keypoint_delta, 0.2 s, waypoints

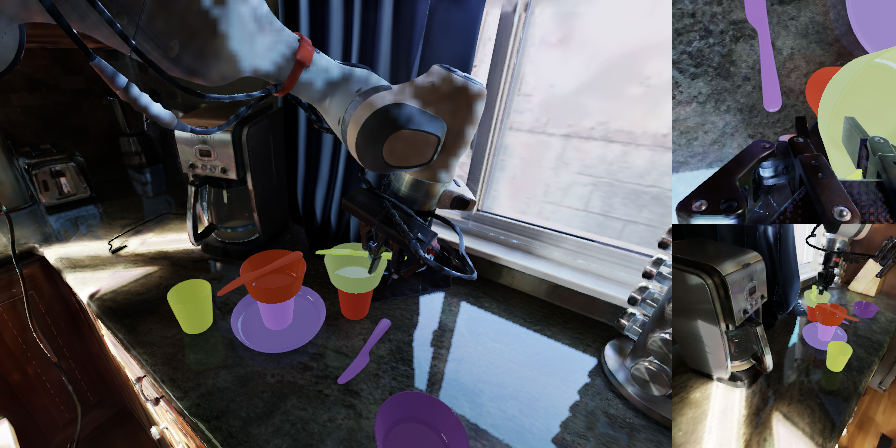R 84 361 489, -20 97 14, -74 -24 63, 32. Camera 487, 0 47 88, 100 0 0

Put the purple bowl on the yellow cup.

R503484499504501499497498504
